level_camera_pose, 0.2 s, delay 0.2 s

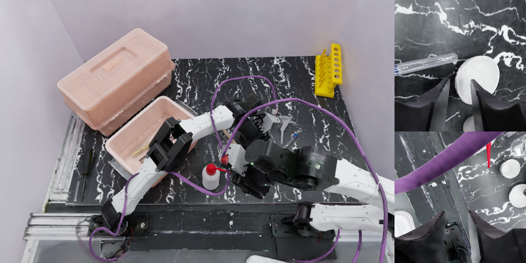R 113 731 251, -53 82 20, 35 -1 94, 29. L 193 913 436, 61 75 -27, 15 -44 -89, 29. Camera 941, -3 86 50, 100 3 0
R528683313447582520535499594029 L548728359561575473515456411029

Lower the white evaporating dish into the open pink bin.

R528683313447582520535499594030 L549732359561575475517457411028
